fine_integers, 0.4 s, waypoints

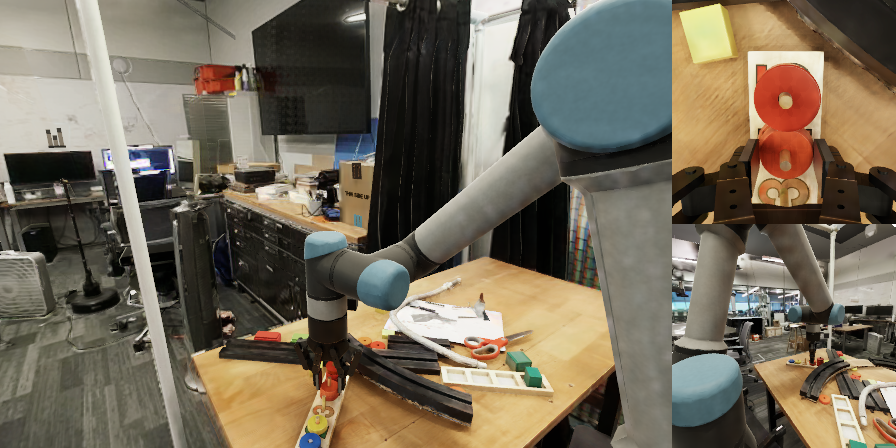R 491 170 47, 0 0 -100, -82 -58 0, 35. Camera 31 547 524, 73 -64 -25, -66 -75 -2
49077,16990,4694,27857,-14459,36,3496

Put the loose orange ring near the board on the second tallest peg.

48998,16984,4583,27855,-14457,31,4852
